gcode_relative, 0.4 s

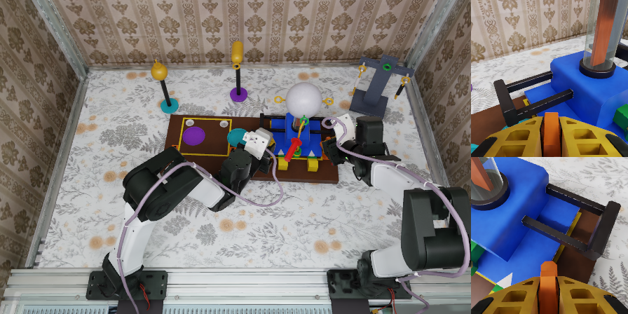R 370 -240 90, 69 31 -66, 42 -91 1, 10. L 382 -65 92, 84 -52 -15, -53 -85 0, 9. Camera -171 2 959, 50 3 -87, 0 -100 -3

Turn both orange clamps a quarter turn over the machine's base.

T1 G91 G1 X-3.6 Y-1.9 Z-1.0 A0.3 B0.3 C12.9 S0.0
T2 G91 G1 X-0.7 Y0.2 Z-10.5 A0.9 B1.3 C-13.3 S0.0
